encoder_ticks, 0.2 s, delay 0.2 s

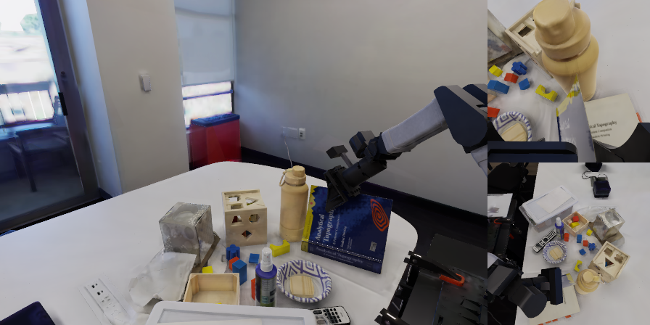R joints -37 132 92 -17 -33 -23, 454 -244 165, 69 16 -71, 2 -98 -21, 60. Camera 174 512 619, 60 -71 -37, -77 -63 -2
1628,3551,3093,1851,1674,1785,60

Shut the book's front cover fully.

1847,3536,3034,1985,1927,2064,67
